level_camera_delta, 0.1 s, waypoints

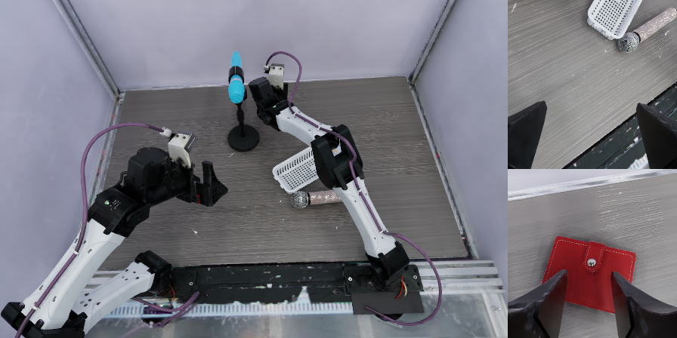R 29 883 800, 17 43 88, 98 -2 -18, 42. L -146 709 380, 58 53 62, 81 -35 -47, 90. Camera 953, -4 86 51, 100 5 0

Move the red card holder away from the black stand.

R503521522502499499499 L500500500
